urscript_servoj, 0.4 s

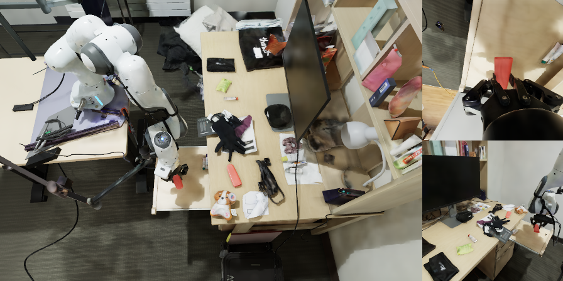R joints -37 47 -10 -118 25 172 7, 367 -469 -10, 6 -15 -99, 96 28 1, 39. Camera 475 -904 1275, 6 44 -90, 99 -10 1
servoj([-0.6467, 0.8121, -0.1828, -2.0521, 0.4344, 2.9960, 0.1171])
rq_move(142)

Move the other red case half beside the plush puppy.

servoj([-0.4887, 0.8202, -0.2944, -1.9165, 0.4286, 2.8335, 0.3592])
rq_move(255)
